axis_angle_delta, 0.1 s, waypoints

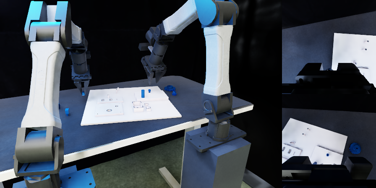R 391 -232 85, 52 2 -86, 4 -100 0, 36. L 475 88 58, 45 -8 -89, -20 -98 -1, 10. Camera -364 195 344, 85 -40 -35, -43 -90 -1

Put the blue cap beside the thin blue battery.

right position: 0.2 0.1 0.2; rotation: -0.18 0.87 0.46 1.1; gripper: 3.6
left position: 0.0 3.5 1.8; rotation: -0.35 -0.76 -0.55 3.5; gripper: 0.0
